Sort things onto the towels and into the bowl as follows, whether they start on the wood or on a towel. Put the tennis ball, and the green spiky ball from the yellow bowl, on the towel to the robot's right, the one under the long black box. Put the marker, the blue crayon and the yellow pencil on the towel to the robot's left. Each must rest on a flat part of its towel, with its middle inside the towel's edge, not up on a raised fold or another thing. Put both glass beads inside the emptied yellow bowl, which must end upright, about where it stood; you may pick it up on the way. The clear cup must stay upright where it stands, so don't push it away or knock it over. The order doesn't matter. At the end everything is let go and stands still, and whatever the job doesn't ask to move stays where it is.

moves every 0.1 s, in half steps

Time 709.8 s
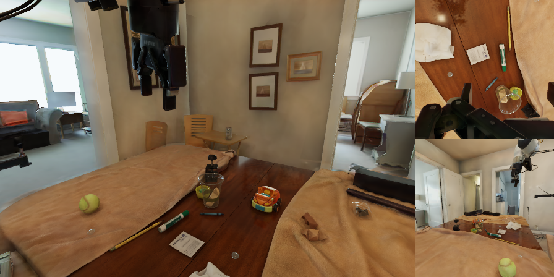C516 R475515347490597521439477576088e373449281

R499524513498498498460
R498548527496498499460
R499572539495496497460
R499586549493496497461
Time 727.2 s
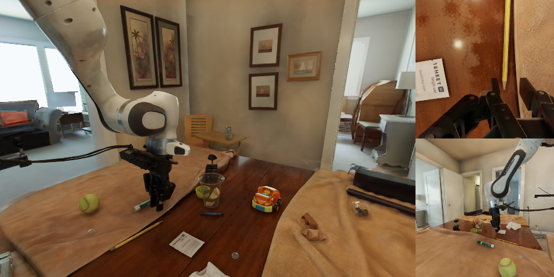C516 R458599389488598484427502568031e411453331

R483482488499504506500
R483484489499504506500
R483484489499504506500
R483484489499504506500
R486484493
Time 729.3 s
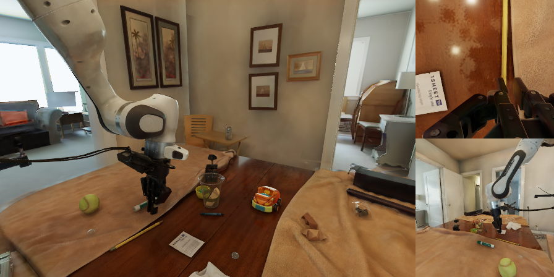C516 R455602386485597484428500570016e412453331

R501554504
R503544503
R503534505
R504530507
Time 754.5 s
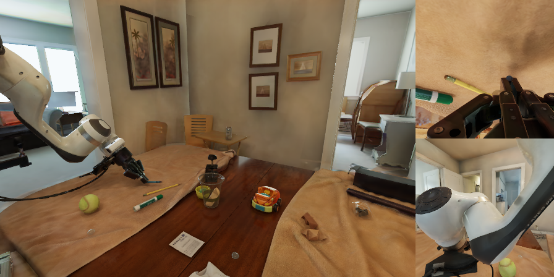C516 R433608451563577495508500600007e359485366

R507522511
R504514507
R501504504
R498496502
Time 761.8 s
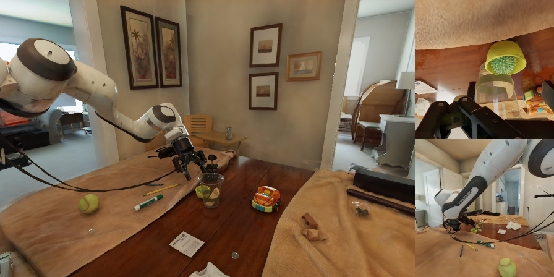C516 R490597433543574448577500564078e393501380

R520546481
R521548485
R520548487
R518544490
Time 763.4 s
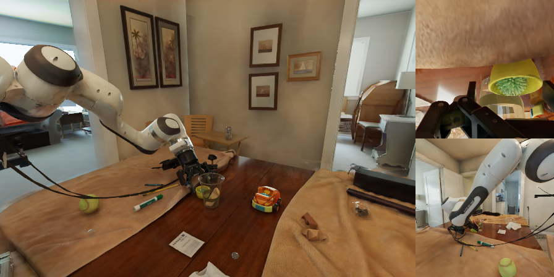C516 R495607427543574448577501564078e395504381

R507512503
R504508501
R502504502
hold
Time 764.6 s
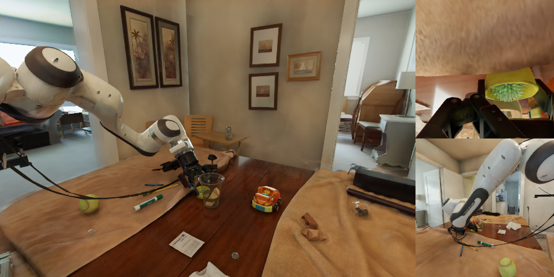C516 R495609428544574450576499565059e395505381

R500498500500500500460
hold
R490474510502502502490
R481450523506504501490
R464414541515512503490
R448382553522518505490
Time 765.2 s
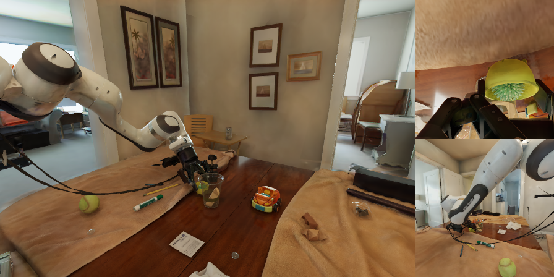C516 R494604432543577453577496563059e395502380

R440360553527524508490
R439352547531528509490
R467366516533532511490
R493386485536534512490
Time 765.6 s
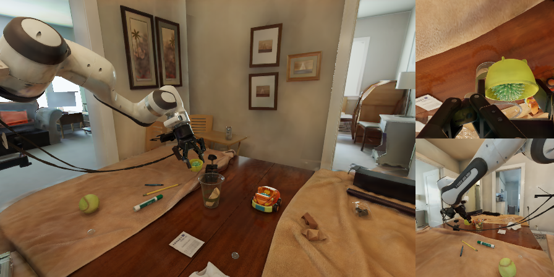C516 R488583440536586462585488552059e394490375

R523424450532530513490
R538458426527526512490
R549480419525522511490
R529496438518516508490
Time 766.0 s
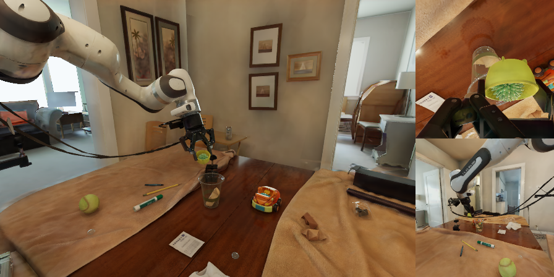C516 R497575432528592471591485538059e397480369

R528498442518512508490
R530498444518510506490
R541494435520512508490
R531494446516508507490
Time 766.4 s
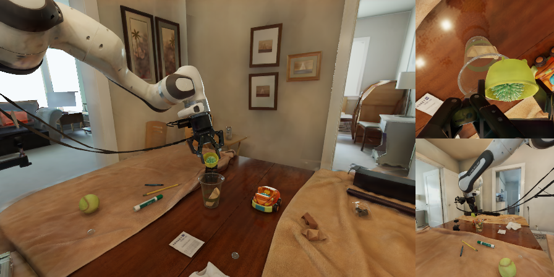C516 R504575424524594476594483529059e400476366

R534492443516508509490
R536494443518508508490
R545494436520510508490
R534494449516506507490
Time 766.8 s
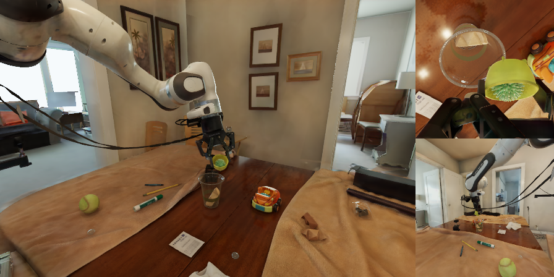C516 R512575415521596483596483521059e405472362

R535494447518506506490
R537496446518508506490
R544498439520510508490
R532498452516506507490
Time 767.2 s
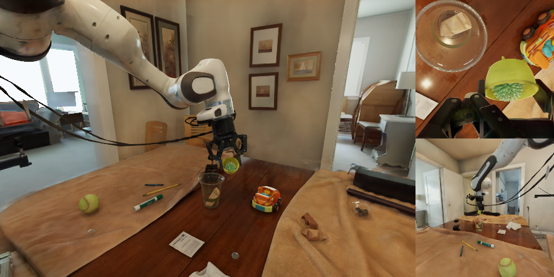C516 R520574407519598489598483513059e409470358

R536498451518506506490
R536498453520506506490
R543500447522508507490
R531500458518506506490
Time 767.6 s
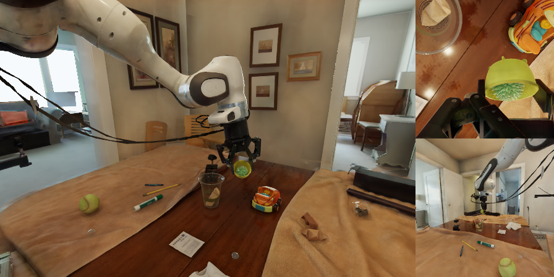C516 R528574398517598496598483505059e414469355

R535500455518506506490
R537500455520506506490
R546502449522508505490
R534500459517506504490
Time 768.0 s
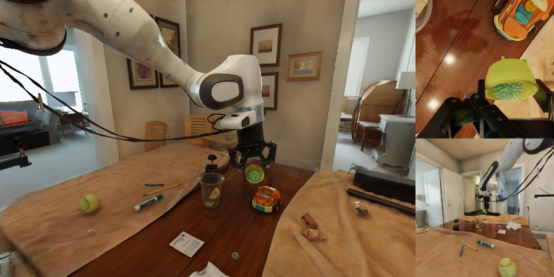C516 R536575390515599504599485498059e420469351

R537500457519506504490
R542500458520506506490
R551502452522508505490
R541498464517506504490
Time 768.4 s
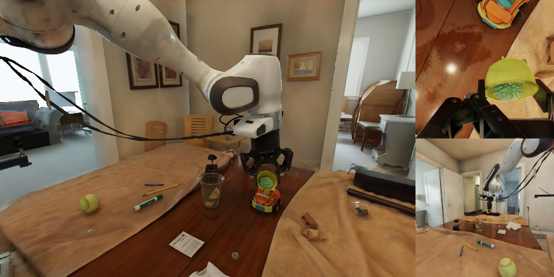C516 R543576381514598512599487490059e426469347

R547504463519506504490
R549510464521508503490
R556518458524510505490
R546516467517506504490
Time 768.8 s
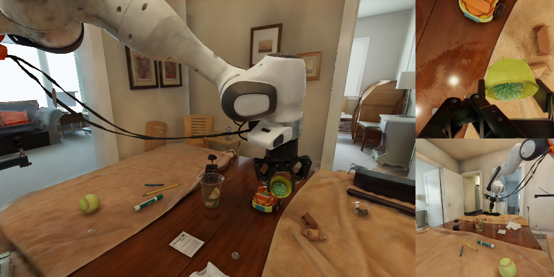C516 R550577374514597521598490482059e431470343

R545538471517508504490
R539560481520510506490
R539578483522512507490
R536592486522514505490
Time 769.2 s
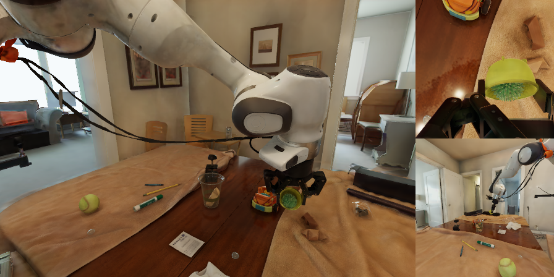C516 R554584369513594531596496473059e438473340

R529592493519512504490
R523584501515510503490
R518572508513506501490
R517552511510504500490
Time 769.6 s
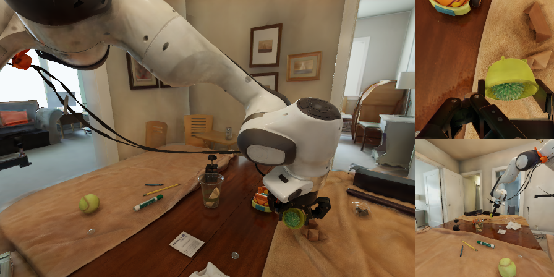C516 R556596368513591538594501467059e444478339

R515542511519500494490
R514534509526498490490
R512530506528498489490
R506526499530498487490
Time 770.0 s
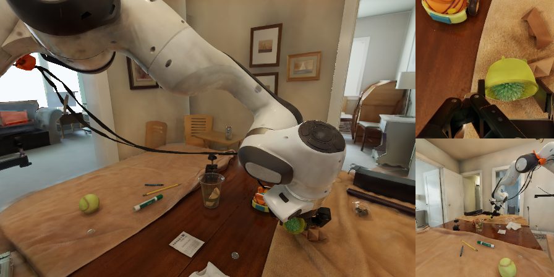C516 R558600369517585550594502466059e447481336

R502524500532498487490
R496522501530496487490
R494520501534496486490
R491518504542496484490
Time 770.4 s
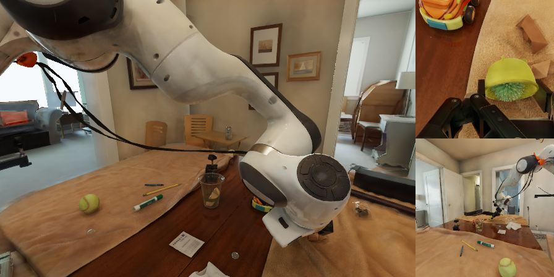C516 R559603369523574563594500465059e451482330

R491514506548494485490
R491512504550494485490
R495506503551496482490
R495504505551496482490
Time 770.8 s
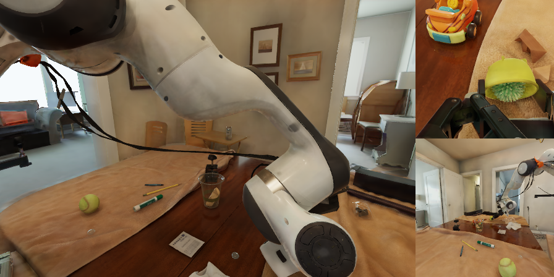C516 R559604369529554579594501465059e456484323

R494504508536496488490
R492504508521496491490
R492502512509496496490
R493500516505496497490
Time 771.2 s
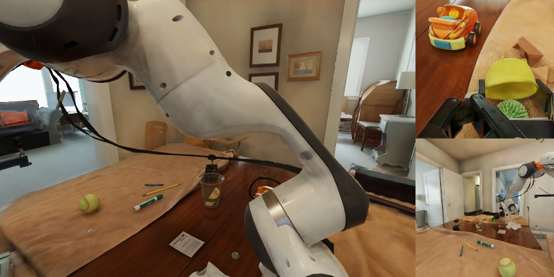C516 R559604368531544585594501466059e458487319

R493500514504496499490
R494500510
R495502505
R497504503
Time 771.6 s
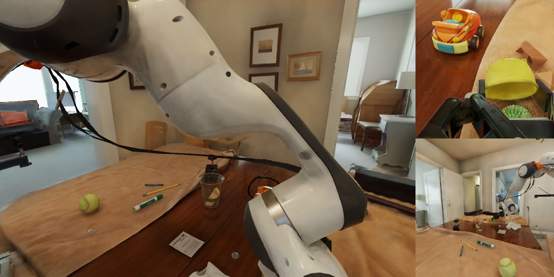C516 R558603370530542586594501467059e458487319

R498506500
R498506500
R500504500
R500502500
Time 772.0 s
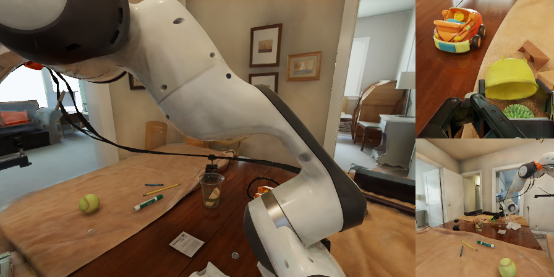C516 R558604370529542586594501467059e458487319

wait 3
R503470503496498499490
R504442507491496498490
R505398513476490495490
R500364516460486495490
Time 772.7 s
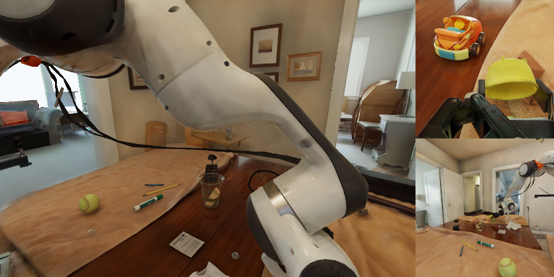C516 R559597371528544585595497470059e456484320

R491348525450484495490
R479344534445486494490
R452372544443486492490
R431402549443486492490
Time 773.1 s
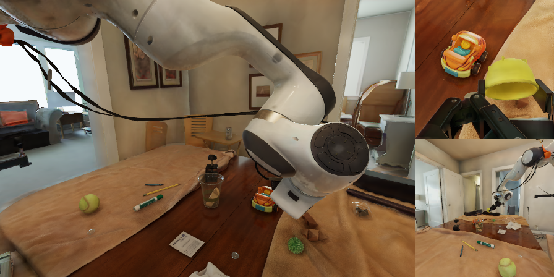C516 R559575379522563574597486483059e445471325

R415440548449488493490
R410466545455492494490
R409480541460492495490
R432488517470496496490
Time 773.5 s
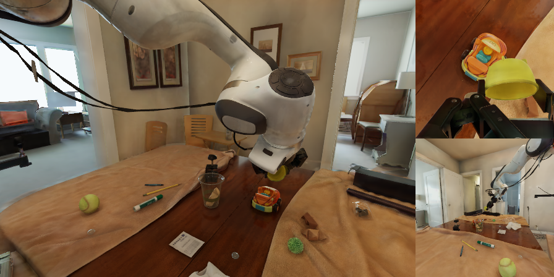C516 R548570390520577561598480494059e434464330

R435488519472496496490
R433486521470496495490
R425484531468496493490
R435482529474498494490
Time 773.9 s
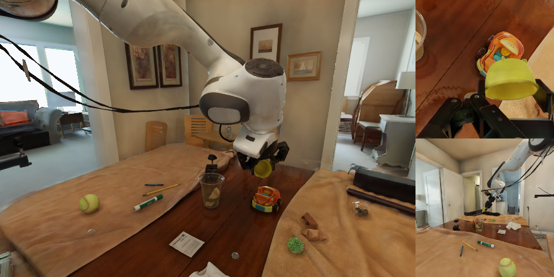C516 R540570396518584551598478501059e428461333

R432480536476496493490
R432482534473494492490
R428482537469494491490
R439482530475496491490
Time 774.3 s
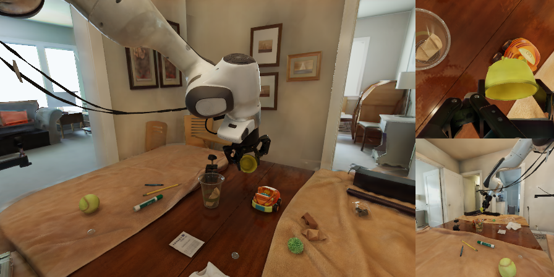C516 R530570404518590540597477509059e423460336

R436482535477496491490
R437484537475494491490
R431484540473492490490
R442484534479494490490
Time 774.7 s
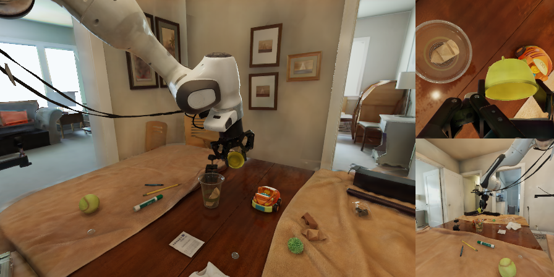C516 R522570411519594529596475516059e417459339

R437486539478494493490
R437488539475494491490
R431490547472492492490
R443490540478494493490
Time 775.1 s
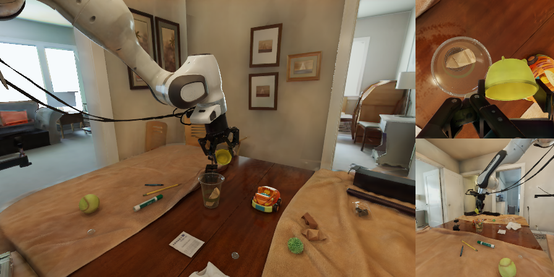C516 R512570418521596518594475523059e412459342

R446492543478494493490
R451496546473492492490
R447498555469492491490
R460496550475494491490
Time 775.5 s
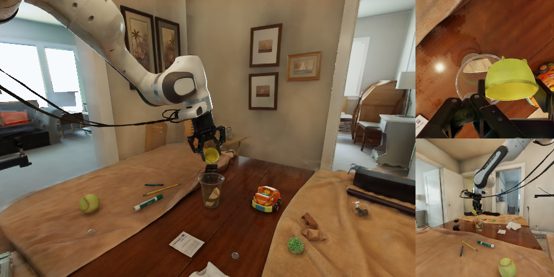C516 R502571425522597507592477531059e408460346

R460498556475492489490
R460498556473492490490
R455498562471490488490
R465496553475492489490
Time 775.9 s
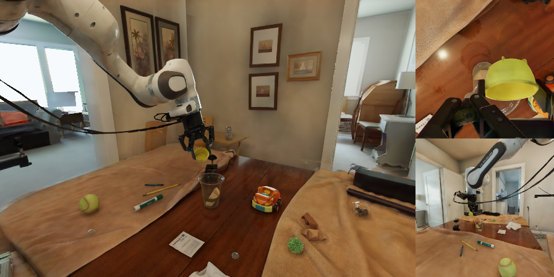C516 R493573432524597497590480538059e404463352

R465504555473492488490
R463512554466490487490
R468512550468490487490
R477532544463486484490
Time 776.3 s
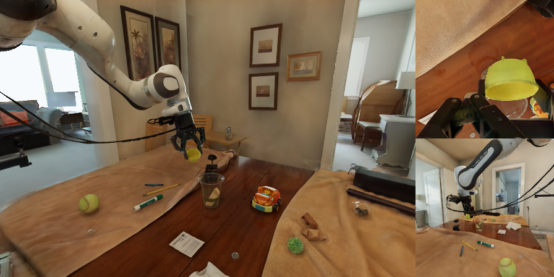C516 R485576438526595484587484546059e401469360

R487550534457484483490
R509566512457484483490
R529576500459484483490
R539574491463486484490
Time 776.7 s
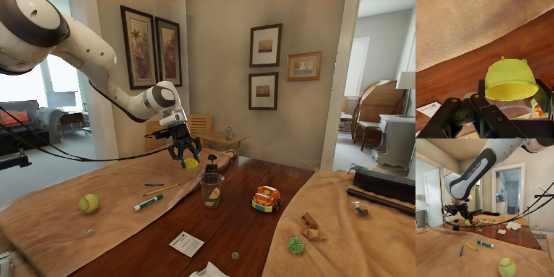C516 R484587438533588467583490555059e399480369

R545570484466484487490
R549562481467484489490
R547554483471484490490
R544544488475486491490
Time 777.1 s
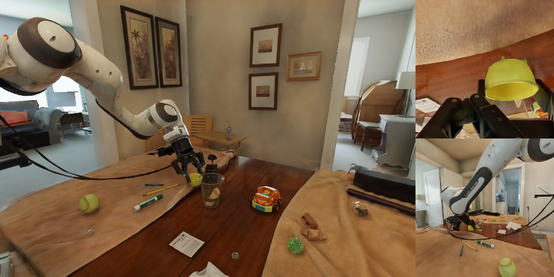C516 R488599432539581455580495560059e400491375

R537534492480488494490
R530524497485490495490
R527514500489490496490
R523508503491492496490
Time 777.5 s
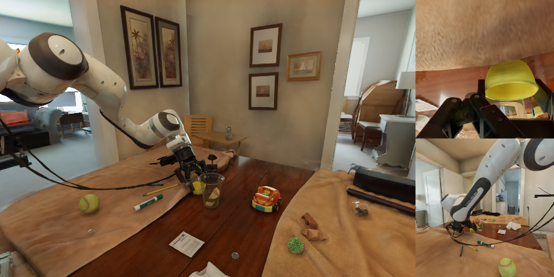C516 R491606429541577451578499562059e401497377

R521504503493492495490
R519502504495492497490
R518500506495492497490
R518502506495492497490
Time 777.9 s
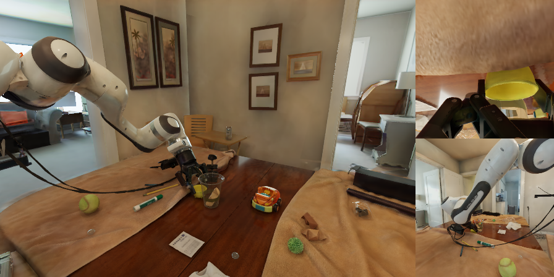C516 R492608428541575449578500563059e402499378

R520502508497494497490
R519500510497494497490
R517496512500494498490
R513494513500494498490
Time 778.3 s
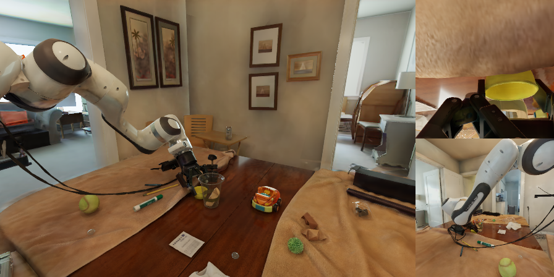C516 R493609427542575448578500563059e402500378

R513494513500494498490
R511494514500494498490
R511494514500494498490
R511494512500494498490
R507496511
R504498507
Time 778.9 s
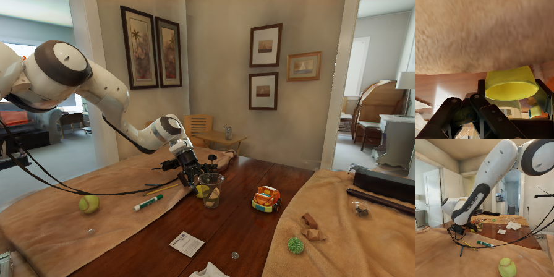C516 R495608428544574449576500565059e402500378

R499500504
hold
hold
hold
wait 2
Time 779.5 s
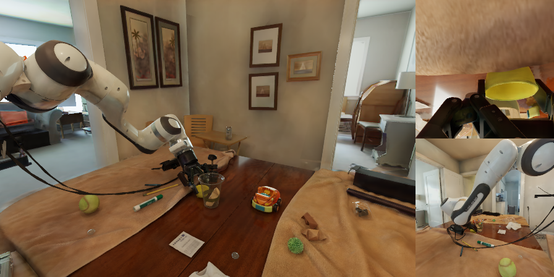C516 R495608429544574449576500565059e402500378

R500500500502500500517
R500498500502500500517
R500498500500500500517
R498496498500500500512
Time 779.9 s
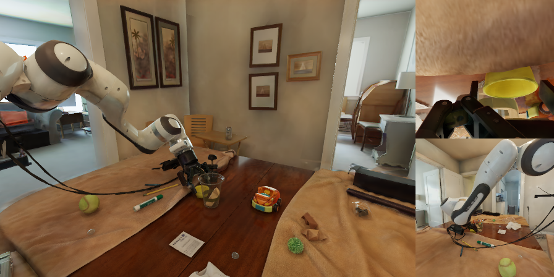C516 R495608429544574450576499565075e402500378

R488474509502500502500
R478452519
R461412538508500506500
R446382549511502512500
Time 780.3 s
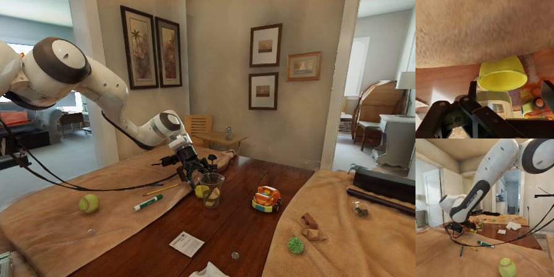C516 R494603433545576452575497566076e402497377

R436358545512502518500
R430348536515504521500
R451366484518504525500
R471388435521504528500
